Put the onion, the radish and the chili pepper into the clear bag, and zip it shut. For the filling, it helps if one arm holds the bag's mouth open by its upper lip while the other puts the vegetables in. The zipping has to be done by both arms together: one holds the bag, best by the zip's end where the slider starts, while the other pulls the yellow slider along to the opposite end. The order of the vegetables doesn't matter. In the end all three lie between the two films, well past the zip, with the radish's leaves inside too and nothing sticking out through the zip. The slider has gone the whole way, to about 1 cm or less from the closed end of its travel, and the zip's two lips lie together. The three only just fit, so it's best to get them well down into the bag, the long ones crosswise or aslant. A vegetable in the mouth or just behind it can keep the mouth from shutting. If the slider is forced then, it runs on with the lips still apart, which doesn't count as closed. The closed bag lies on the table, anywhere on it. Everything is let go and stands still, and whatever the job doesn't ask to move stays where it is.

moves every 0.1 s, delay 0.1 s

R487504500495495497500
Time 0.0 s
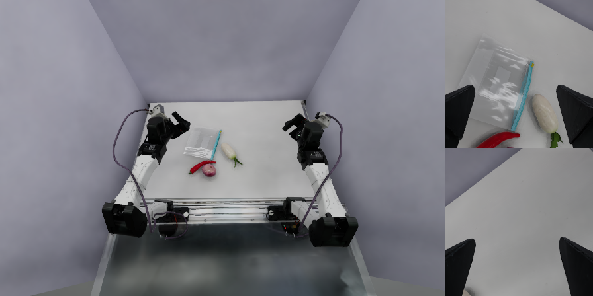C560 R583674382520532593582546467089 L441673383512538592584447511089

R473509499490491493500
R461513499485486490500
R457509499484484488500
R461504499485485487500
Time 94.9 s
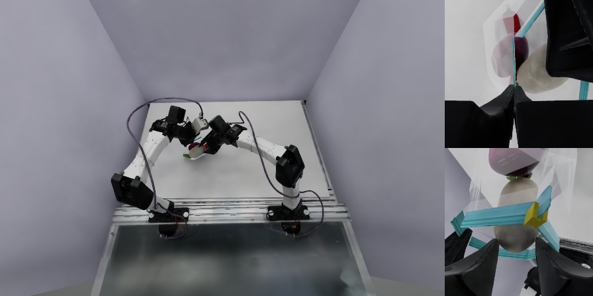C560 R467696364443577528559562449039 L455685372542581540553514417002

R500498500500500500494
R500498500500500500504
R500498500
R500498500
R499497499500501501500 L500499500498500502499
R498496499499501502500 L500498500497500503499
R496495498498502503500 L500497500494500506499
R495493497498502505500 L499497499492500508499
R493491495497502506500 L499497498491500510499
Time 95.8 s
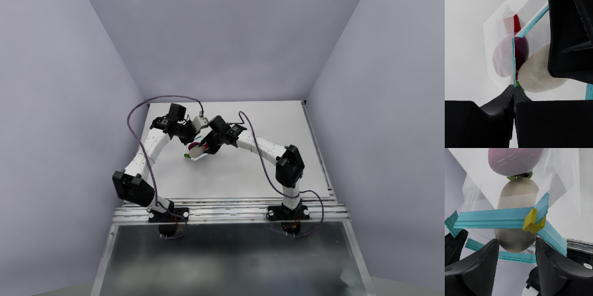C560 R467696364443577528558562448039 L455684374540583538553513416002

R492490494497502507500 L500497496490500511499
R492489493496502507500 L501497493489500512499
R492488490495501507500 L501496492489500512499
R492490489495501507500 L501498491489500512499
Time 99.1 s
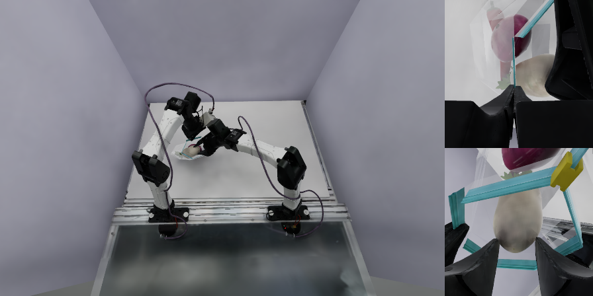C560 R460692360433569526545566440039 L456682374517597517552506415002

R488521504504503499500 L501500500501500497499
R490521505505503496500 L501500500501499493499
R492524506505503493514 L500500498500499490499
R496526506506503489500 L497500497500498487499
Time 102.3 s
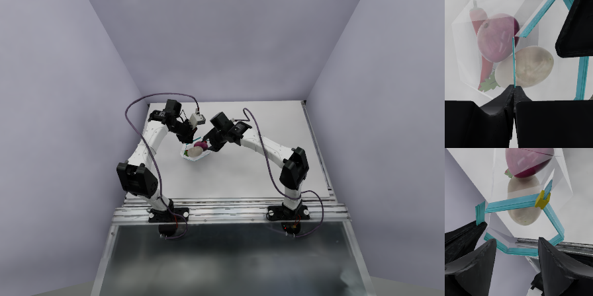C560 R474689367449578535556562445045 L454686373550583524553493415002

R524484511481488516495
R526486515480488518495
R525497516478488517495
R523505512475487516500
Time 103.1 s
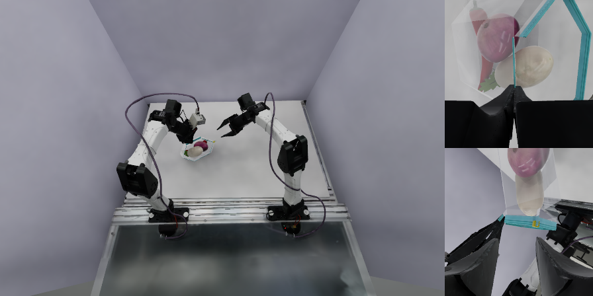C560 R491686382426567502547553429040 L454686373550583524553493415002

R509502496484491513500
R509503500484492514500
R509505501486494511500
R510505500487495509495
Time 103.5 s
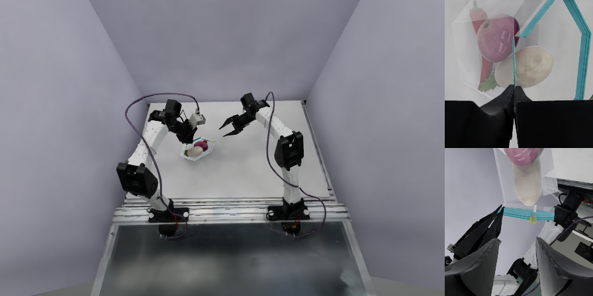C560 R493688383420559489547549426040 L454686373550583524553493415002

R508501499489496509495
R506499499490496509500
R506501499489496509500
R506502500489496509500
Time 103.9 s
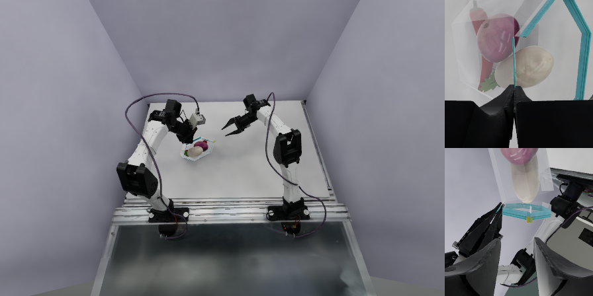C560 R495689384418554483546546424036 L454686373550583524553493415002

R508503501489497508500
R508502500489498507500
R506499499491498506500
R504497498493499506500
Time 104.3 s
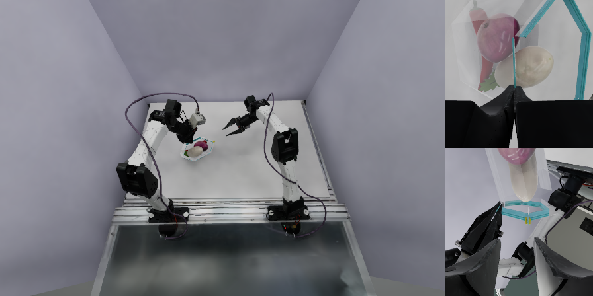C560 R497691385416550478546544423036 L454686373550583524553493415002

R502496498494499505500
R502496498494500505500
R502497498494500504500
R502497498494500504500
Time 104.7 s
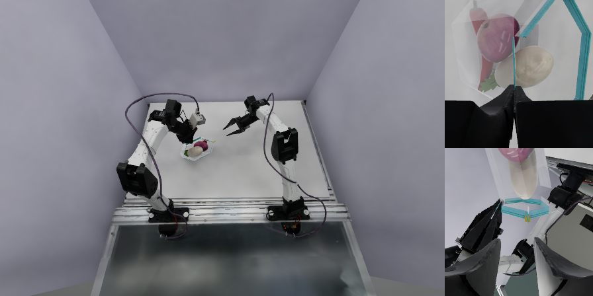C560 R497691385416548477546544423036 L454686373550583524553493415002

R502499498495500503500
R502500499496500502500
hold
hold
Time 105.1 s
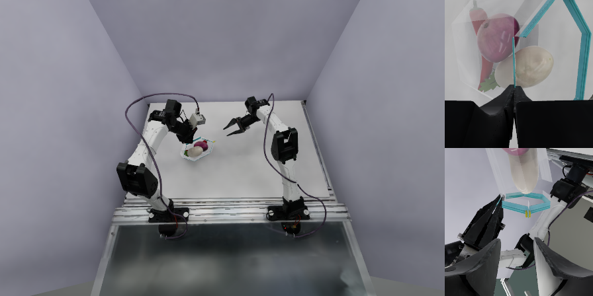C560 R497690385414545475545542421036 L454686373550583524553493415002

hold
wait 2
R491502492499500498500
R483505483497501496500
R484506484497501496500
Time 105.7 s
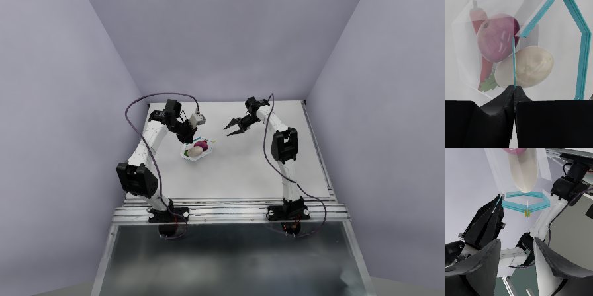C560 R497691384414544474545540420036 L454686373550583524553493415002

R479502479498501495493
R478493483502501496493
R482492485503502496495
R483494489504502496500
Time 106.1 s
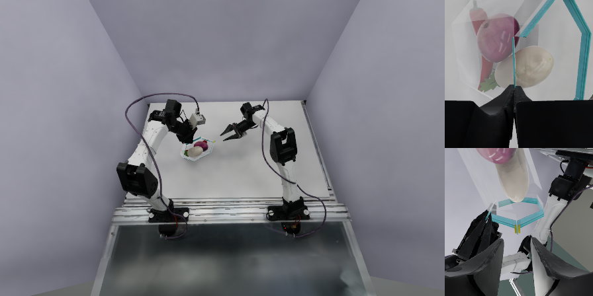C560 R492695379416544470546533418030 L454686373550583524553493415002

R485498492504502496500
R487501494504502496500
R490499495504502497500
R491497495504502497494
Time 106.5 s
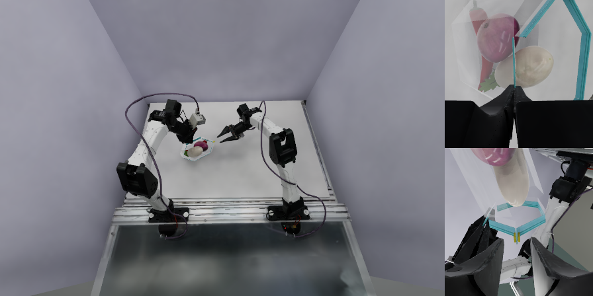C560 R488697377416545470547532417029 L454686373550583524553493415002

R491495495505502498494
R491495494505501498500
R490495493505501498500
R490495494505501497500
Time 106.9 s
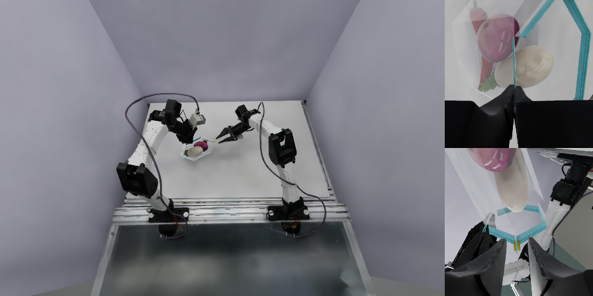C560 R486698376416545470546532417024 L454686373550583524553492415002

R493495495504501497500
R495494496504502497500
R497493496504502497488
R497494497504502498488
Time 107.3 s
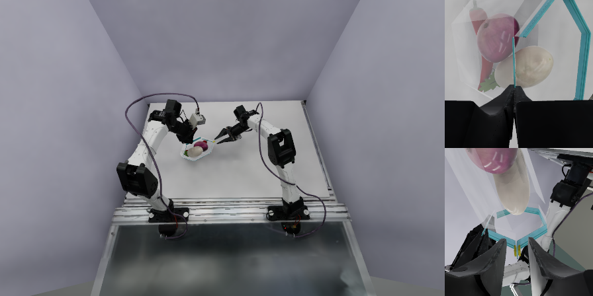C560 R485699376416545470546532417022 L454686373550583524553492415002

R498493496504501498491
R498492496504501498500
R498491496504501498500
R498494497503501499500
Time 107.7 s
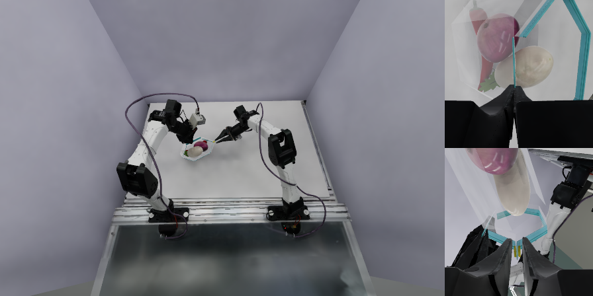C560 R484698375416547472546533417012 L454686373550583524553492415002

R499499499502500499487
R500504501500500499487
R500506502499500499493
R500506501
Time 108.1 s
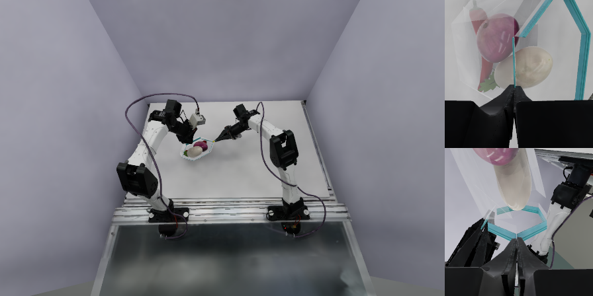C560 R484695375416548474546535418002 L454686373550583524553492416002

R500506501
R500505501
R500500500500500500499
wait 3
L500499501500500500514
L500499501500500500510
L500499501500500500509
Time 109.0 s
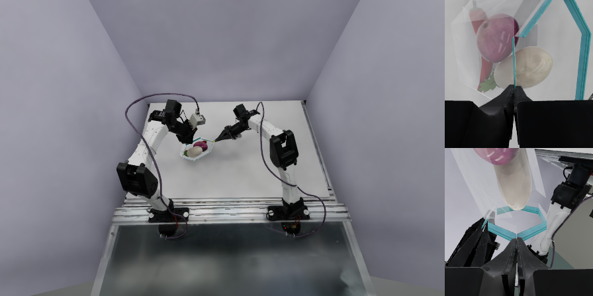C560 R484695375416548474546535418002 L454686373550583524553492416007

hold
hold
hold
L501499501500500500510
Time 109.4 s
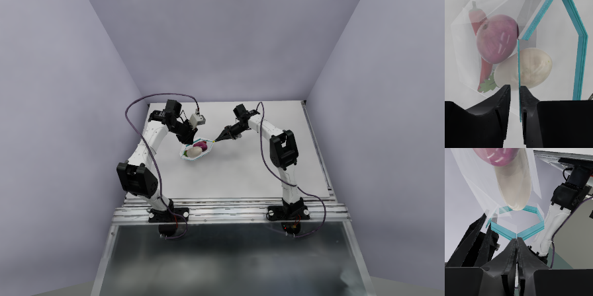C560 R484696375416548474546535418002 L454687373550583524553492416012

L501499501500500500510
L500499501501500500508
hold
hold
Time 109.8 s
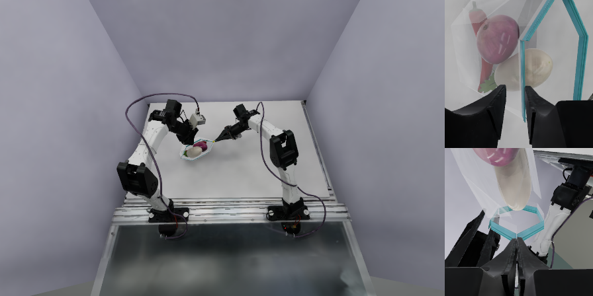C560 R484696375416548474546535418002 L454687373550584523553492416022

hold
L494488497501500500511
L487477495501500500511
L495475493503499504520
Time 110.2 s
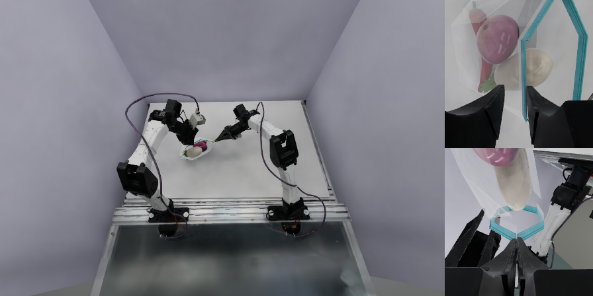C560 R484696375416548474546535418002 L454685373550583524553492416029

L504480492505499508513
L522494489507500514523
L533499489511499518515
L525497494512497515511
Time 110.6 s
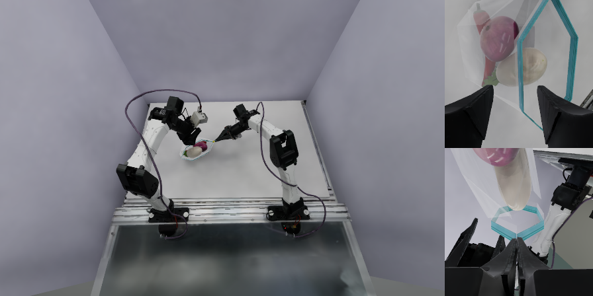C560 R484696375416548474546535418002 L458681371545586526552499414053

L522499501514493515515
L521501506516491517514
L516502508514491515510
L522506507514493515512
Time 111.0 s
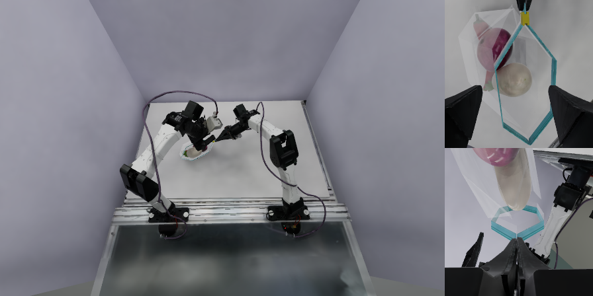C560 R484696375416548474546535418002 L469680368533588534549515414073

L518511512514492515511
L510519517511492512508
L504524517509494508500
L495528518507494505500
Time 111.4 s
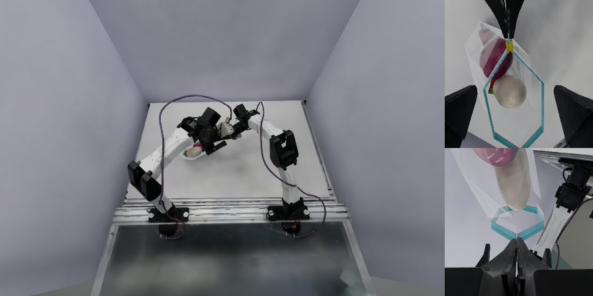C560 R484696375416548474546535418002 L477683367523588541547527416084

L491529519506494503500
L492519517506495502483
L493509516506496500483
L494502512505497500471
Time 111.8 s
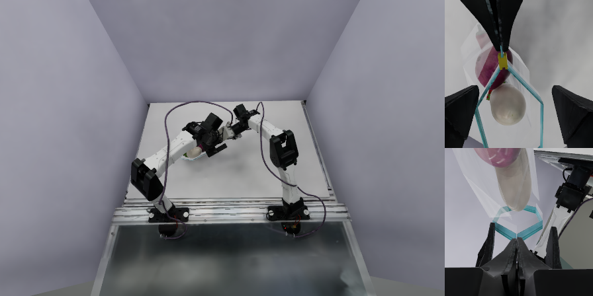C560 R484696375416548474546535418002 L476691369519588543548529418074

L494501509504497501483
L493501506504498501471
L493502505503498502482
L492502504503498502471
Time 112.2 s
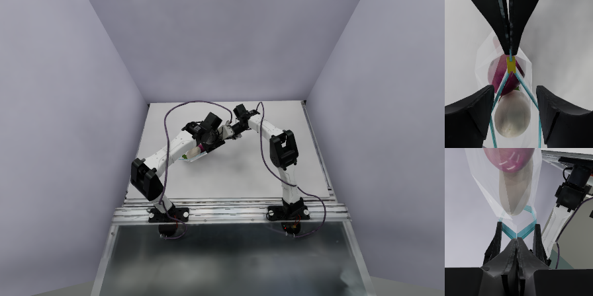C560 R484696375416548474546535418002 L476691371519587545549531419044

L492502503503498501476
L492502503503498501460
L491502503503498501461
L492502503503498502461
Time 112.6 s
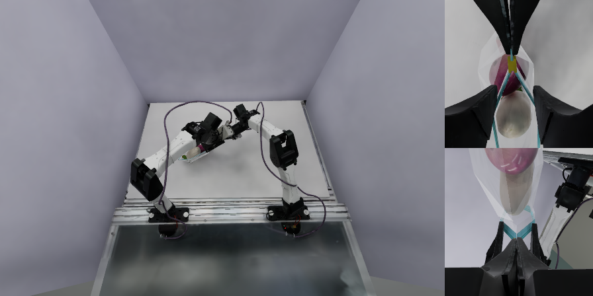C560 R484696375416548474546535419002 L476691371519587545550531419040

L492502503502498502490
L492502503502498502490
L492502503502498502490
L492502502502498502490
L493502502
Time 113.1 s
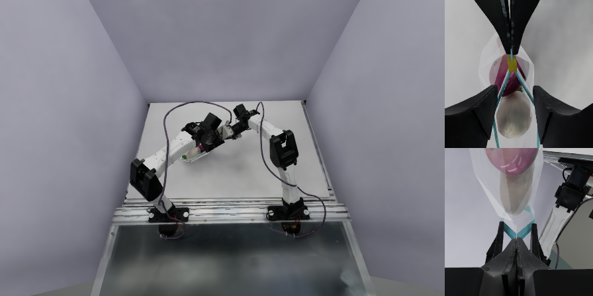C560 R484696375416548474546536419002 L476691371520587546550531419039

L493502502
L493502501
L493502501
L494502501
L494502501
L494502501
L494502501
L494502501
L498490497
